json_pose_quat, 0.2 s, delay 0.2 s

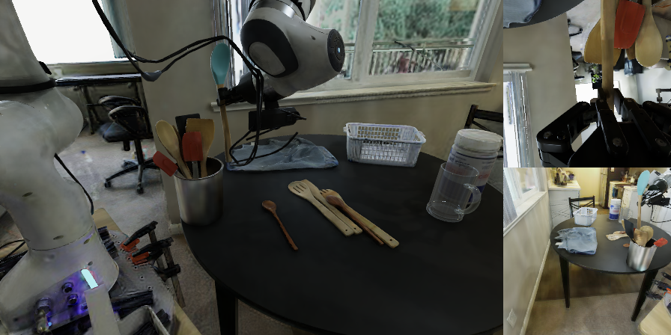R 426 29 330, -3 92 -40, -99 1 12, 17. Camera -2 -561 503, 59 67 -46, 74 -67 -2
{"arm": {"position": [0.426, 0.029, 0.330], "rotation": [0.356, -0.564, 0.617, 0.418], "gripper": 0.017}}

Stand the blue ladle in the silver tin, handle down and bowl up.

{"arm": {"position": [0.405, 0.052, 0.349], "rotation": [0.396, -0.553, 0.590, 0.436], "gripper": 0.000}}
